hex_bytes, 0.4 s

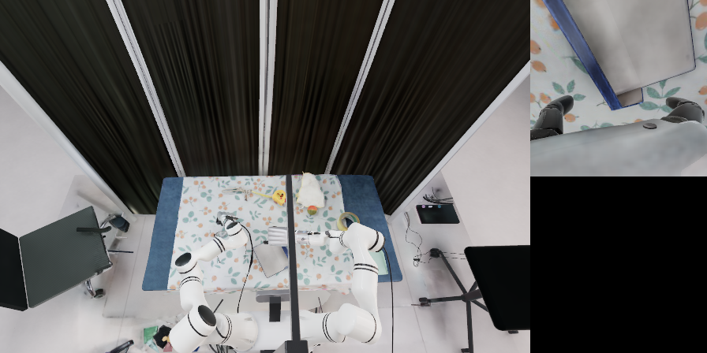R 69 1281 479, 1 98 20, -100 2 -3, 99, tips -5 70 142, -10 157 140, -19 85 83, -35 87 75, -51 85 66. L -162 1325 537, 7 94 -34, -17 35 92, 2, tips -2 99 108, 16 109 137, 24 79 93, 38 81 81, 52 81 67. Camera 1362, 1 84 54, 100 -1 0

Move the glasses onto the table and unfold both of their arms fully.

8456877D58627B23B50528008008008008008008008008008008008008008008008007F78047458027F4FFF800800800800800800800800800800800800800800800
